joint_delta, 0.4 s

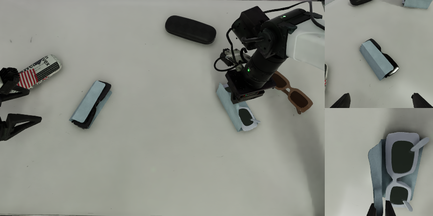R joints 27 119 94 -63 -10 7, 345 -188 81, -5 18 -98, 34 -92 -18, 8. L joints 4 77 39 -20 47 47, 298 296 136, 41 -71 -58, -86 -50 1, 77. Camera 2 -2 712, 45 0 -89, 0 -100 0

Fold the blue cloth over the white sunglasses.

R420513461518414402494 L500500500500500500501
